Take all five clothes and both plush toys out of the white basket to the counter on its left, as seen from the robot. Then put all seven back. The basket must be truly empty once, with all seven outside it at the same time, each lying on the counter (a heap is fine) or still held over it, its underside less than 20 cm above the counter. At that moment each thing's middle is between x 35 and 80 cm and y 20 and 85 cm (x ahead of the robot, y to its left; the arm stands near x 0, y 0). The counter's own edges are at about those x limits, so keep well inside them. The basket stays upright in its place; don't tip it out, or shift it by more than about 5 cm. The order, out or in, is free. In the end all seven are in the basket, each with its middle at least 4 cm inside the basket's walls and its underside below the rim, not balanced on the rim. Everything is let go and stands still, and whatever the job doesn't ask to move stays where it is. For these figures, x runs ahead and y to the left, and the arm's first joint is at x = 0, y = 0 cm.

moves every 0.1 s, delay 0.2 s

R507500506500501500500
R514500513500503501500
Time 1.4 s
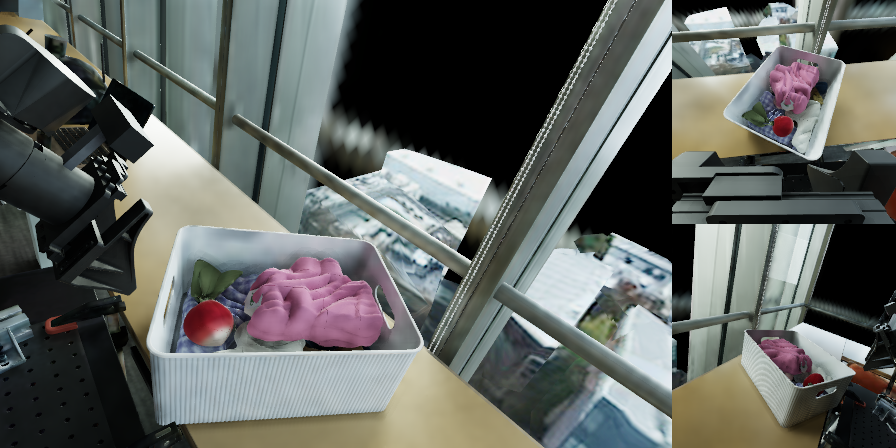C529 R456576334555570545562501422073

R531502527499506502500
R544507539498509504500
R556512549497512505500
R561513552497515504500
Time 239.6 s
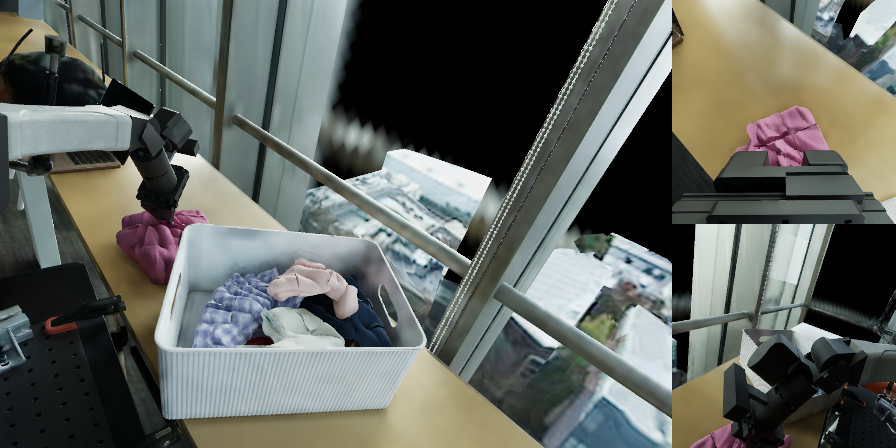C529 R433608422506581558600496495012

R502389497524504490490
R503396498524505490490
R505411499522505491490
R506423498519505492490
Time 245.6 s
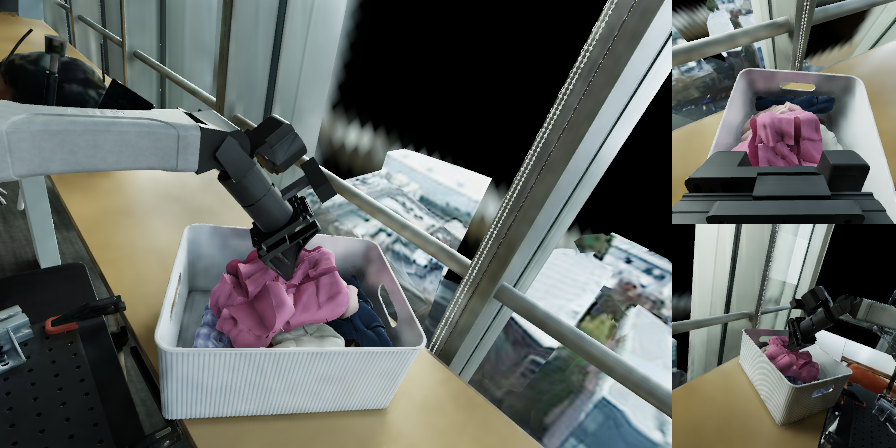C529 R504594370564574520531499405048

R506507495
R506507495
R504507495
R502506496
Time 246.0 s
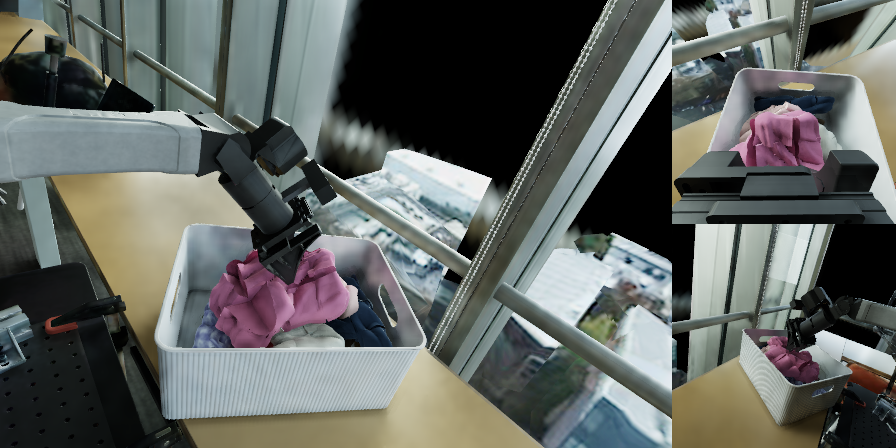C529 R504594370564574520530500405045

R500504498
hold
hold
R497491500
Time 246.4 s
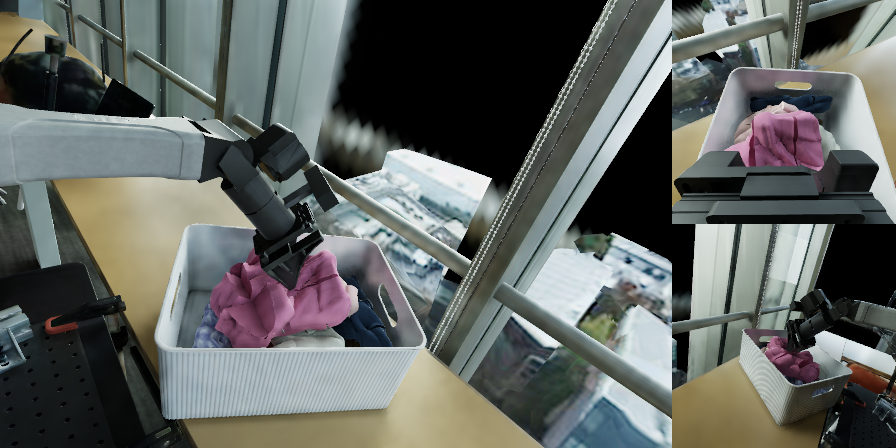C529 R505596369565574518528499404045

R495482499
R490462498502498498500
R483443496504497496500
R469439492505493501510
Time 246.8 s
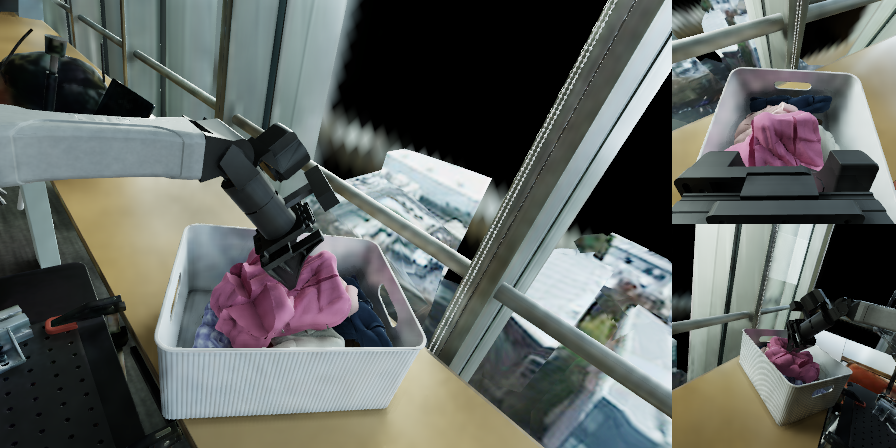C529 R505595369565574518528499404045

R456431489506489504510
R452433489508487506512
R452443491509485507505
R451459491509484508513
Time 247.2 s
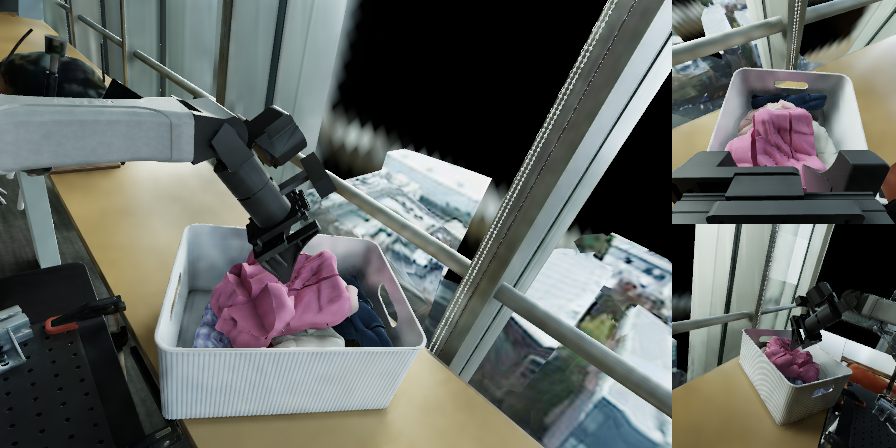C529 R499586366561576521531501405057

R449475488508482510509
R452485489506483510509
R460484493507484508500
R472480499506488504500
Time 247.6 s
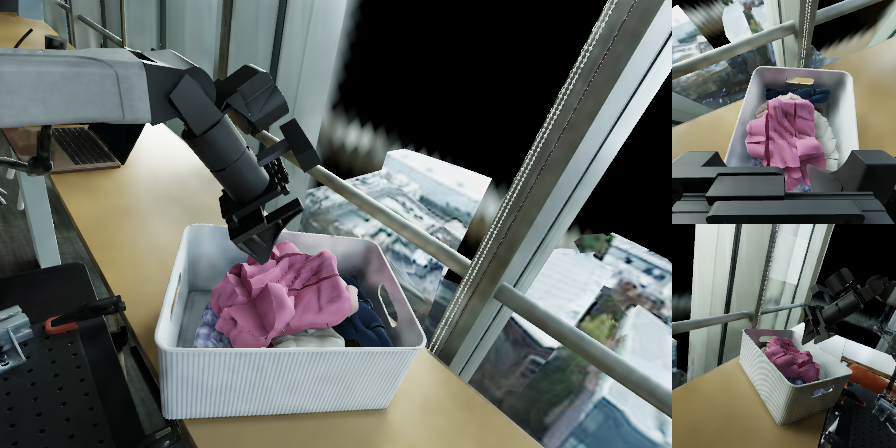C529 R488580363552579532539511409071

R479479500506490501500
R483478500505492500500
R485478499504493499500
R487477499504494498500
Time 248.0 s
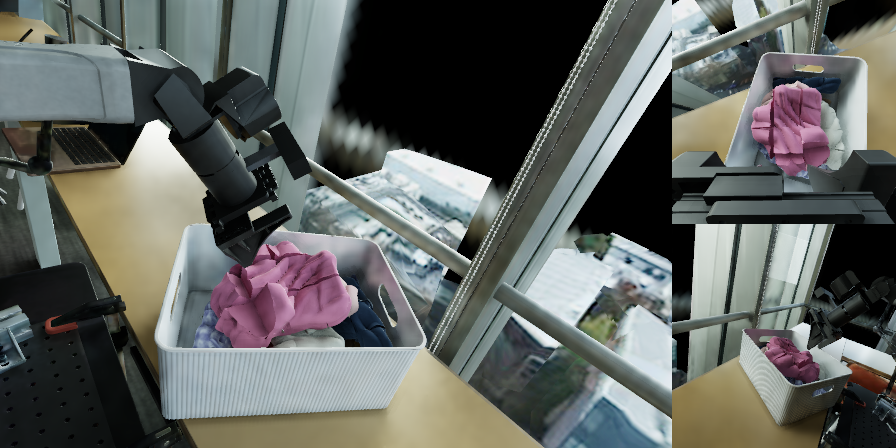C529 R484580362546581536544515411072

R488477499504494498500
R489479498503495498500
R492487498502497499500
R495497498
